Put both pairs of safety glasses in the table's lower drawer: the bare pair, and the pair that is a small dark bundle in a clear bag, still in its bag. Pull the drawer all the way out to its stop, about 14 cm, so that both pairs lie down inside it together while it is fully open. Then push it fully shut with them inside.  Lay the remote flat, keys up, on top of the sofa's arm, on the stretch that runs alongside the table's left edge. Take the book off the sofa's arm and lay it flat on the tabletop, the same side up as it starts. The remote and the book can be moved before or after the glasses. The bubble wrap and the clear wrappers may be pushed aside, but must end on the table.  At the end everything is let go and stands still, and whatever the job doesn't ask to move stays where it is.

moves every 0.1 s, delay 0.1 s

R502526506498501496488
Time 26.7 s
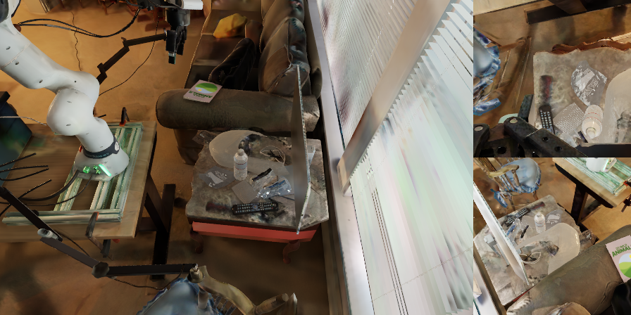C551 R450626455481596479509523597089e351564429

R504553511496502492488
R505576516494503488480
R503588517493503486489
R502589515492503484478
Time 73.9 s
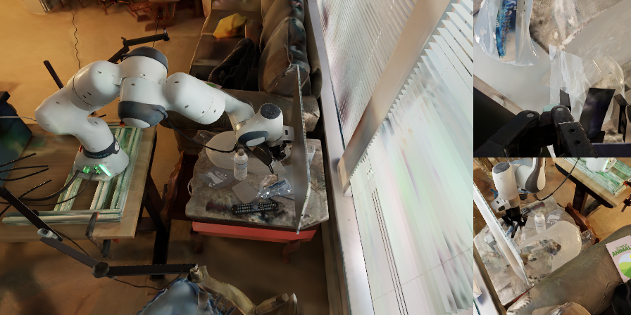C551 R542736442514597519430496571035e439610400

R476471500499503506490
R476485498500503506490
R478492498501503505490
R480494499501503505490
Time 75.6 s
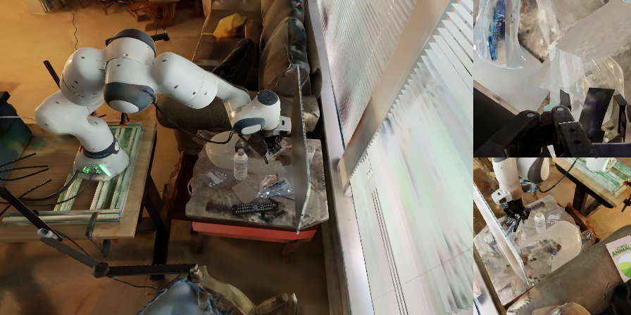C551 R535726442509598517432493573035e434599402

R504502501
R504502501
R504502501
R503501501
R503501501
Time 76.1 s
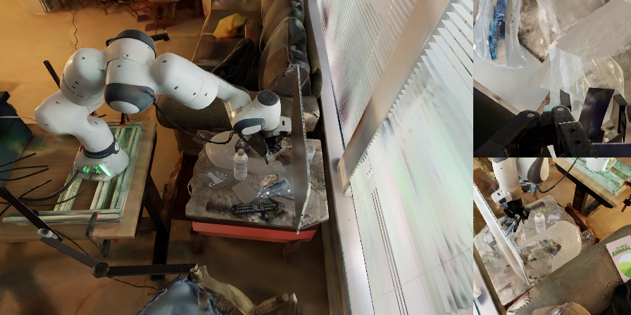C551 R535726442509598518432493573035e434600401

hold
hold
hold
hold
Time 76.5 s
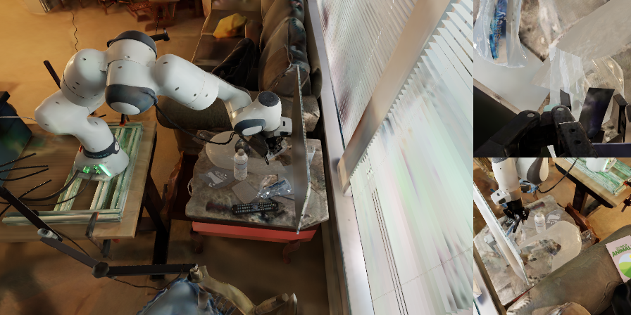C551 R536727442509598518432493573035e435600401

hold
hold
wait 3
R487483508497499501490
R475467518495498502490
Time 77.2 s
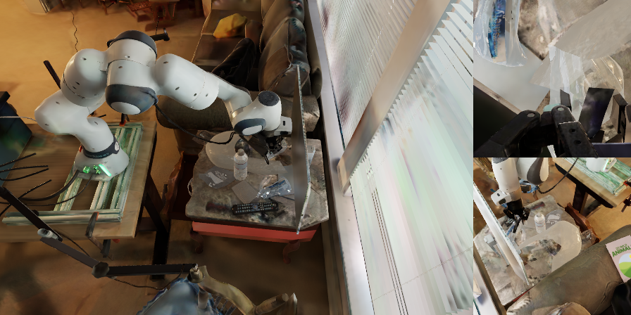C551 R536727443509598518432493573034e435600401

R462452525492497503490
R450443527490497505490
R441445523489498505490
R436452517488499504490
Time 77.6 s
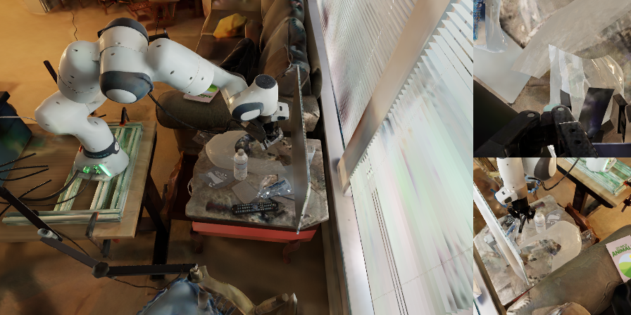C551 R531716453507599516428494569034e430592406

R431470510487500503490
R427485505487500502490
R422504500487501500490
R420517496487501498490
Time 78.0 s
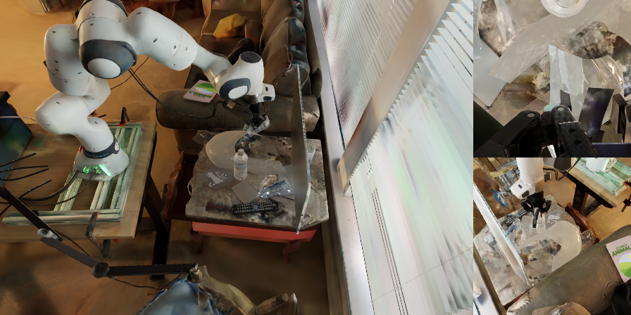C551 R517707460505600508426498567034e421581412

R419527494486501495490
R420532491486500493490
R421533491487500492490
R423532492488500492490
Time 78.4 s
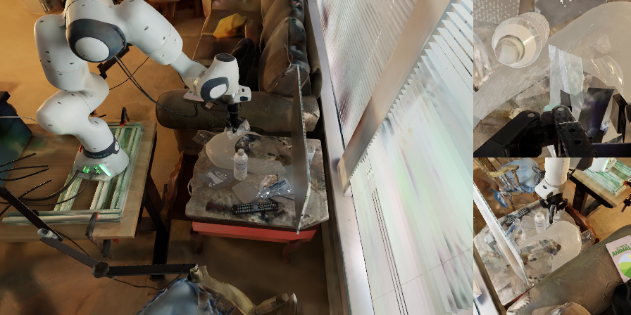C551 R493717462505600496424507565034e413575419

R425530495491500493490
R427528498493501494490
R429527500497501496490
R431527502
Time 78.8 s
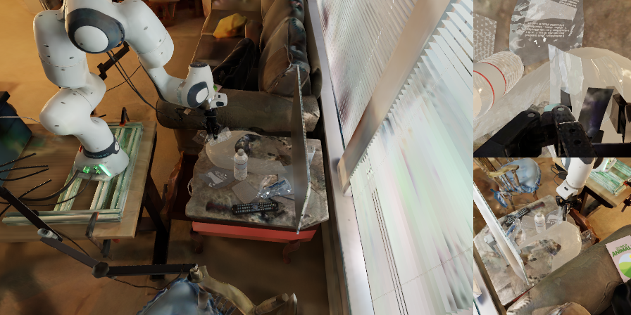C551 R474727462509599487424515563034e411574424

R433527504502501499490
R433528507504501501490
R433530510506501503490
R432532512507501504490
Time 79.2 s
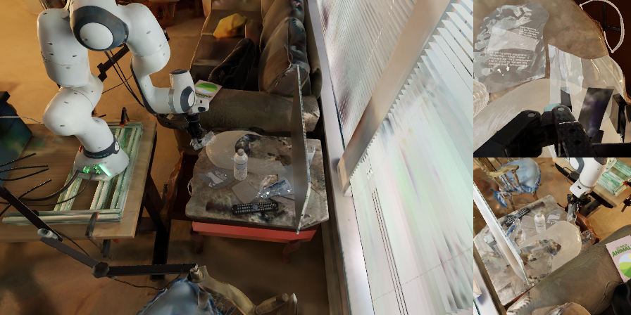C551 R453737464510599486424516562034e413575428

R431533513507501504490
R431534513507502505490
R435535515507504506490
R441536516507506506490e536534512
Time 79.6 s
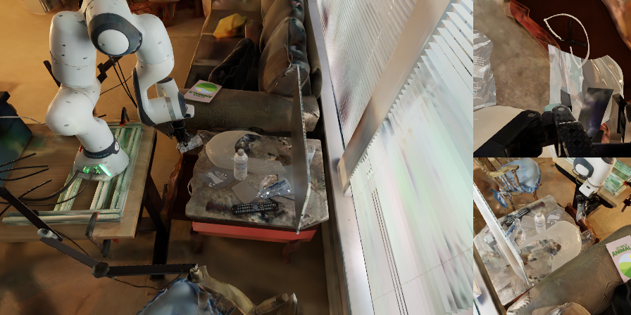C551 R435747467507599491423511563034e420580431

R456539519507511507490e540541508
R470542522506516508490
R486547524505522509490
R497551525504526510490
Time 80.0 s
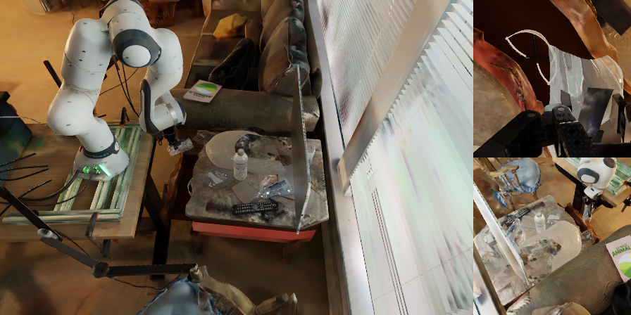C551 R423757472500600495430503571034e430591433

R503553525504528511490
R505554525504530512490
R504554525504529511490
R503554525505527510490
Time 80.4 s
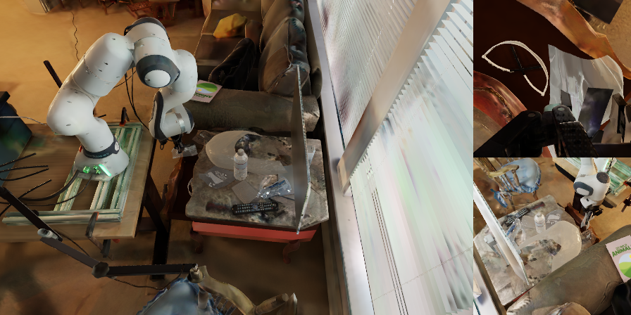C551 R426771478492600498450498587034e441606433

R498538519505519508490
R495523514504512506490
R493509509504507505490
R493500506503505503490
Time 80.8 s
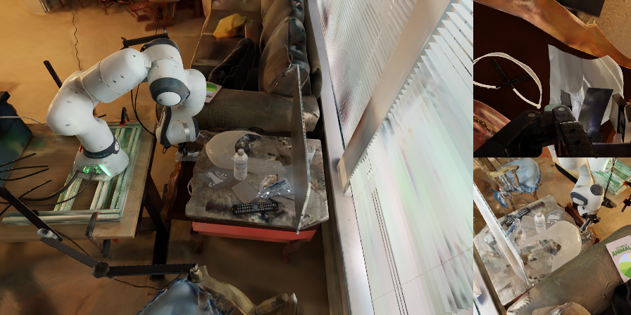C551 R428783482486599501465494593034e447620432

R494496504503504502490
R493494503503503502490
R493495501502503502490
R494496499
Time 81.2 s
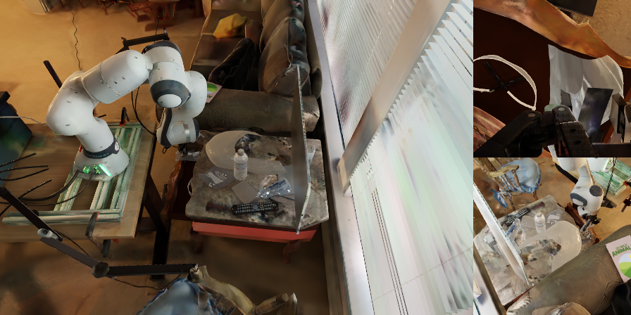C551 R427783484485599503467492594033e447622432

R495497498
R497498498
R498498498
hold
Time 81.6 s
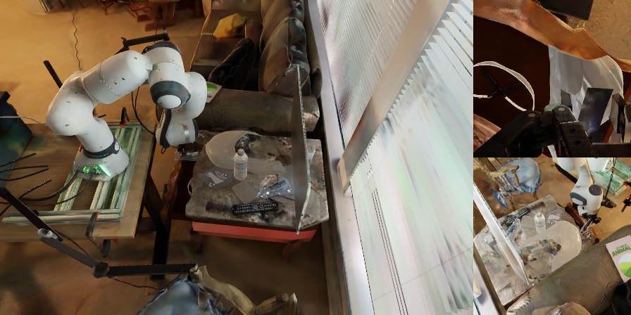C551 R426783484483599505469490595033e448622431

hold
R502499500
R502499500
R502499500
R502499500
R502499500
hold
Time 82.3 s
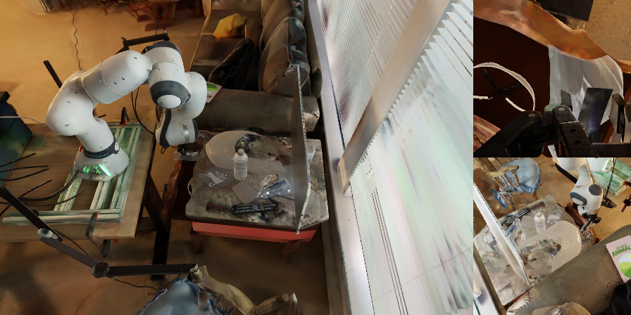C551 R426783483483599505469490595033e447622431

hold
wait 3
R502515502
R504530505501501499490
R506546507501500498490
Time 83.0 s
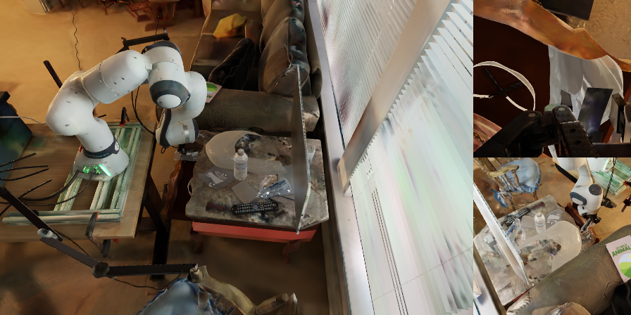C551 R426783483484599504469491595033e448622431

R506558509502499498490
R504558510501499497490
R502553510501499496490
R502547509500499495490
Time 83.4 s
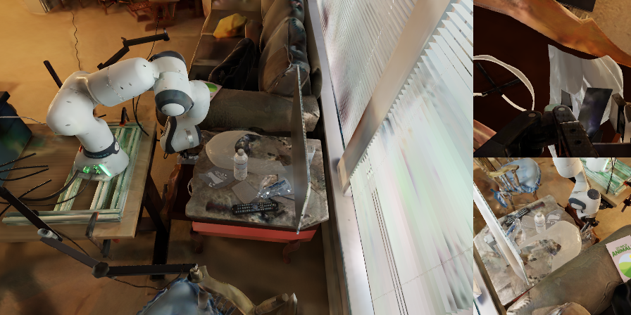C551 R428793484487599506467490594033e449631432

R503542509500499495490
R504547511500499492490
R504552513500499489490
R506557516501499486490
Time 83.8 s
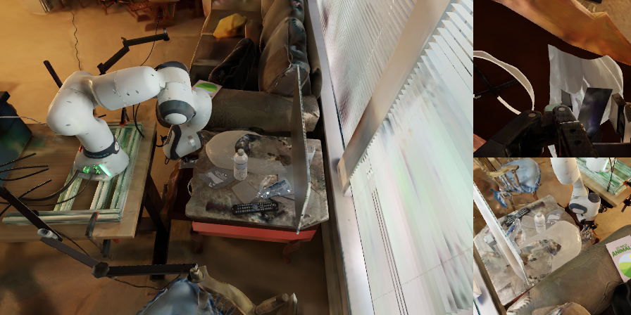C551 R429803484492600505464492593033e450641433

R507559518502499486490
R508557518502500486490
R509554518502500487490
R507545516502501490490
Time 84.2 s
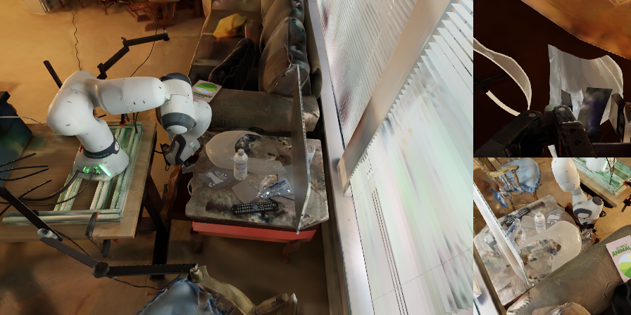C551 R431816486507600506460497592033e450653434

R505537514502501492490
R503527512502502494490e492526513
R502520510501502496490e494517517
R501515509501502497490
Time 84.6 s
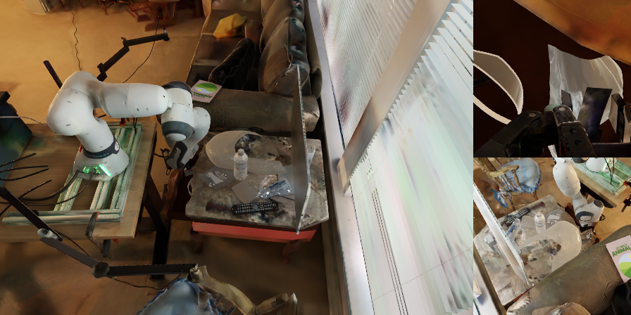C551 R432824488514599508459499591033e448661434

R500513507
R499512504500501499520
R498511501500501499520e496508510
R497511500500501500520e496508509
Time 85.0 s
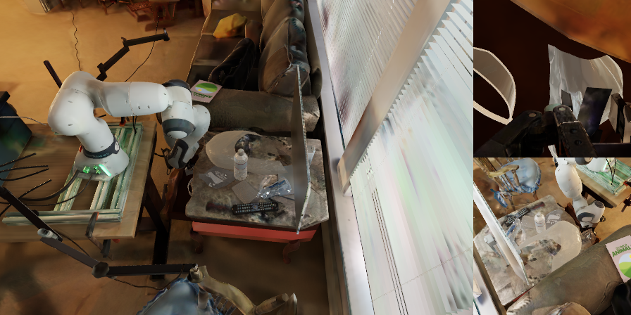C551 R433825490516598508460499592036e447662438

R497510501500501500512
R496509502
R496507503
R497505501
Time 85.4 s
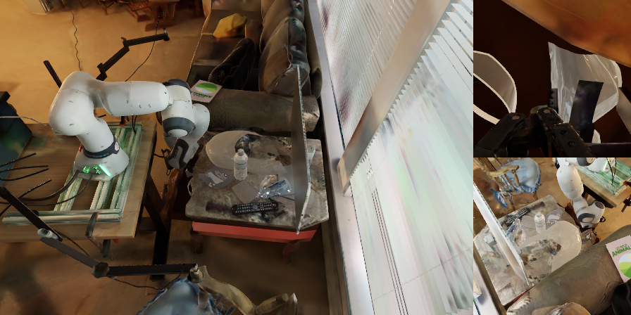C551 R433826490517598508460500592052e447663439

R499503500
hold
hold
R500498500
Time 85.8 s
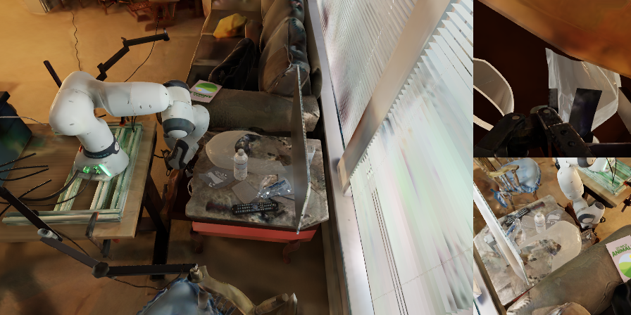C551 R433828490517598508461499592052e446664440

R499498500
R499498500
hold
hold
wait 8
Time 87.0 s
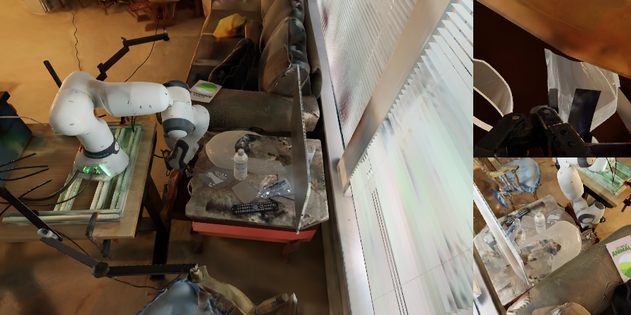C551 R432828490516598508461499592052e446664440

R501498500
R501498500
R502498500
R501499500
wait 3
R497487497499501504500
R494475495499501509500
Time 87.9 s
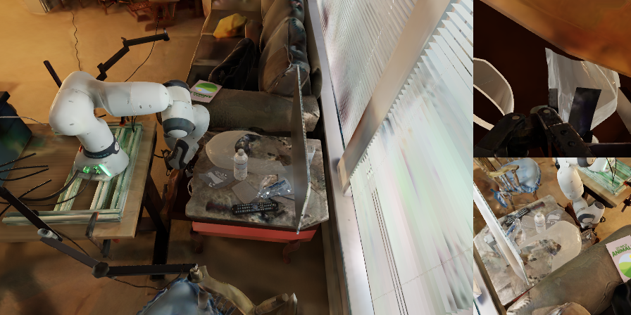C551 R432827490516598508461499592052e447663440

R491463493499502512500
R491457489498502514500
R491459489502496509487
R490464491507490503487
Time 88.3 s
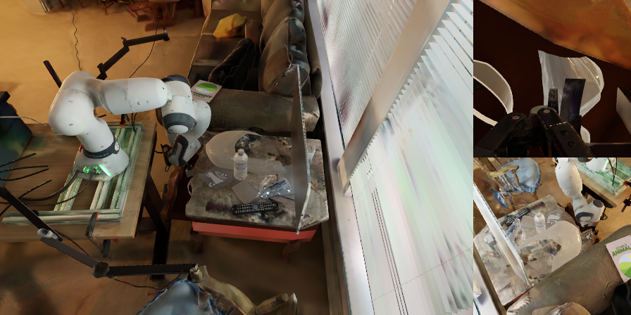C551 R430820491507599509463494593052e448657439

R487472497513485497470
R483479504518484493479
R478486518515493498474
R475492530510502502484
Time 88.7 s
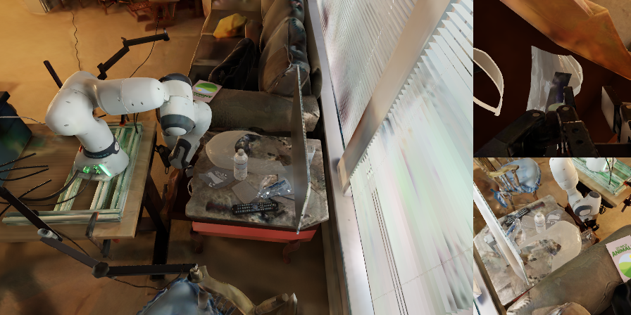C551 R426809490504597523450482584023e450651430

R470499544503510508489e497525495
R465503554499514511495e496526517
R463506557496517515491
R462509555495517516495
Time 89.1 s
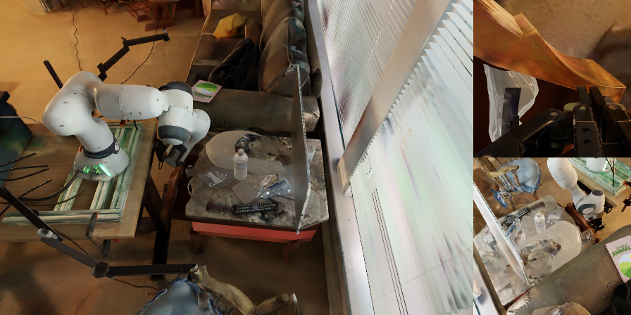C551 R416805500497596529460472588006e450655425

R475520541495512512495
R486530529496508508500e491527538
R498539515497504505500e489530532
R504544508498503503500
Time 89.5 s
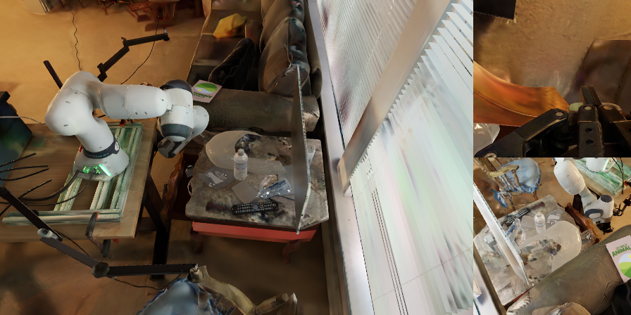C551 R408807512490596526474472592000e449660432

R519537494498506498500
R532528483497510494500
R542519474497513491500e501501489
R549513468496515489500e503494484
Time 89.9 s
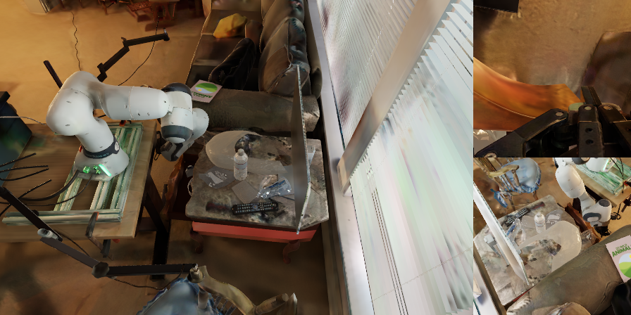C551 R412814511492596526479473594000e447664434

R557511462494516486500
R563508459493516484500
R565504458493515483500
R565501457493515483500
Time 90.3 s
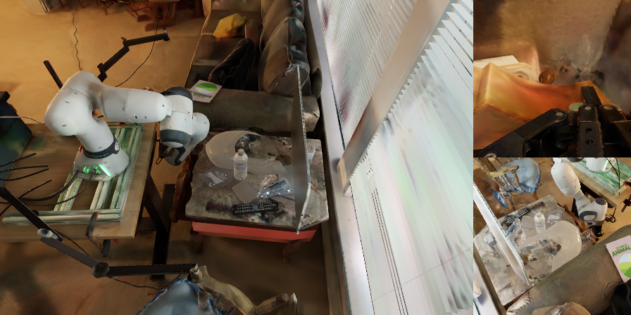C551 R424816503506597523490477597000e448664428

R560500461494514485500
R555499466494513486500
R547499473494511487500
R542499479494510488500
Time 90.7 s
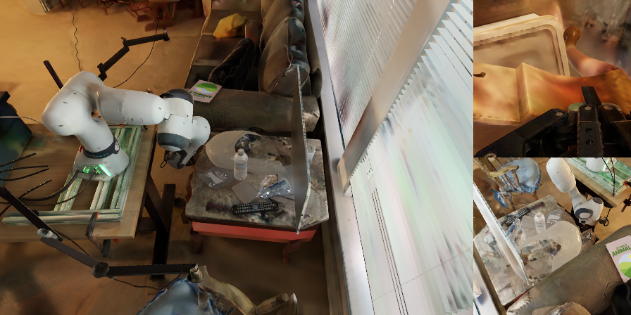C551 R439817494520596518500482598000e449661422

R530499486495507491500
R522499491496504493500
R515499494497502495500
R512500495497502496500e500499500
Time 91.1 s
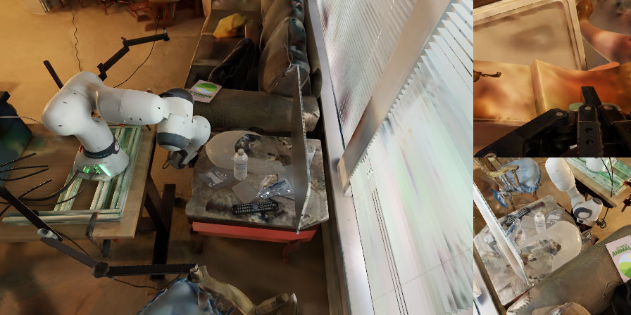C551 R445816491526596514505484599000e449660421

R512500495498502496500e500499500
R512500496498502496500
R512500496498501497500
R512500496498501497500
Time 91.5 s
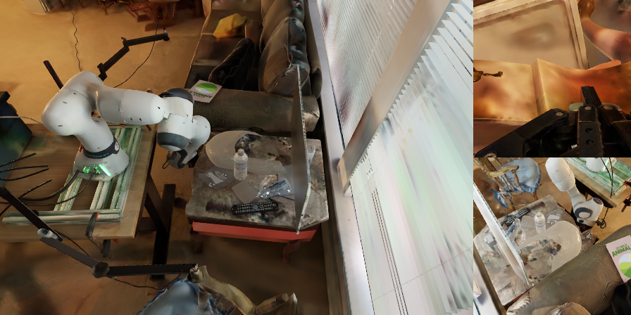C551 R445816490527595513506485599000e449660421

R512500496499501497500
R512500496499501497500
R512500497499501497500
R512500497
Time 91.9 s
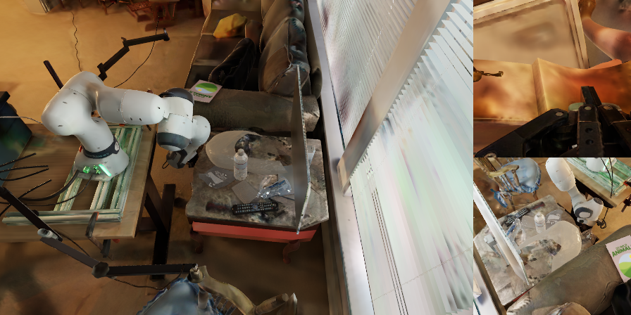C551 R445816490528595512506485599000e449660421

R502489491496498500500
R493478485494496503500
R484466479492494506500
R475458474490492509500
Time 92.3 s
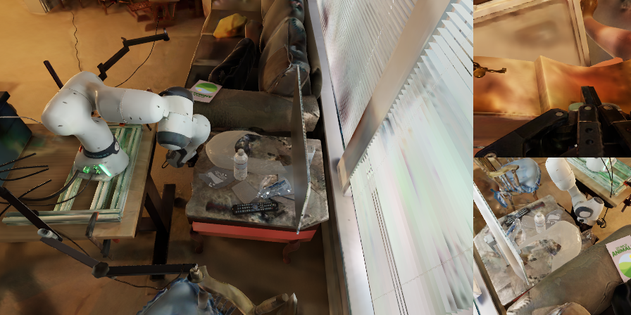C551 R445814489528595511506487599000e450657421

R467450470490492512500
R461445468490492515500
R463439468492493516500
R468433468493494516500e492424495
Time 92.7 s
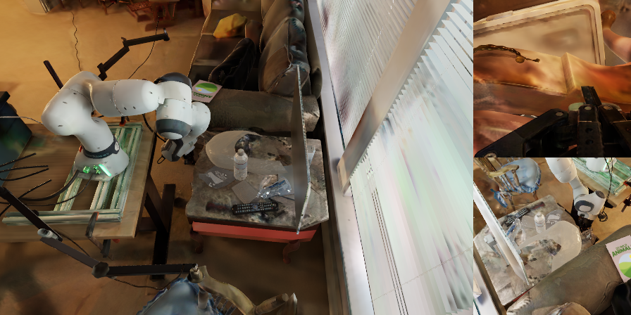C551 R439801482519598503502497600000e450642421

R477427468494497514500
R484423467495499512500
R495424463497499510514
R504426460498499509506
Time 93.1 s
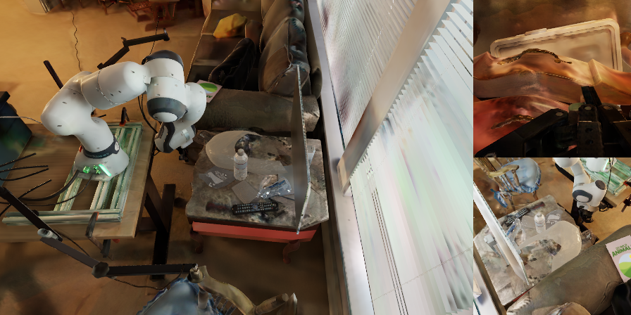C551 R435783472509600496501504600002e447621419

R518433451499498507515
R528439444500498506507
R537446441502497504522
R542451441503497504513
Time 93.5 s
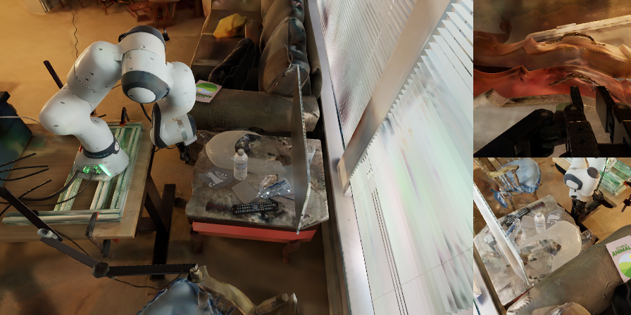C551 R441766457503600492500508600019e438601414

R547459443504497503516
R551466445504497502507
R557475448504497501500
R560482449505496501500
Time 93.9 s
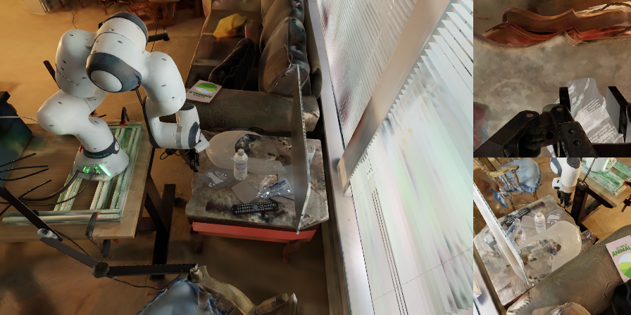C551 R456755437500600490500510600036e428589407

R567490451506496500500
R571495452506496499500
R574499456506496499500
R576503460505496500500
